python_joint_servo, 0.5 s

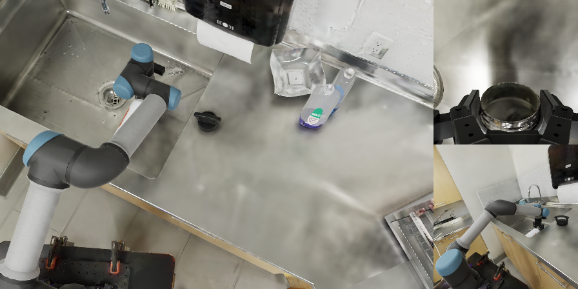R joints -200 -24 52 -105 -90 2, 776 -134 58, -21 8 -97, -38 -93 0, 61. Camera 113 -452 1628, 30 2 -95, 6 -100 0
arm.servo_j([-3.487, -0.426, 0.915, -1.839, -1.564, 0.040])
arm.gripper.move(0.061)

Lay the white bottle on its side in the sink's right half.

arm.servo_j([-3.490, -0.395, 0.874, -1.797, -1.559, 0.037])
arm.gripper.move(0.021)
